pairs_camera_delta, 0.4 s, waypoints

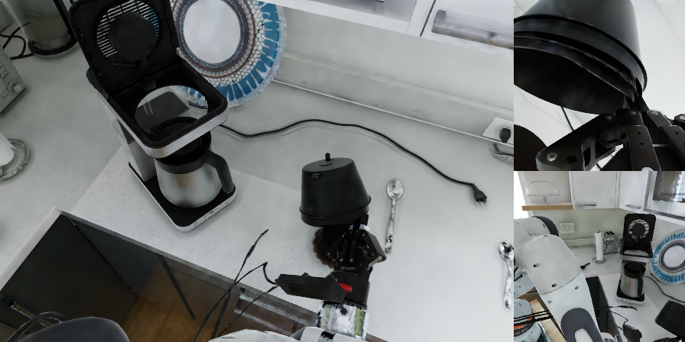R 205 95 757, 28 -88 38, 56 -17 -81, 3. Camera 847, 0 -57 -82

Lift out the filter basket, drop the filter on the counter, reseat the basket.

position x=-18 y=-14 z=-25 rotation rx=-3.3 ry=-2.3 rz=-0.8 grip=-3
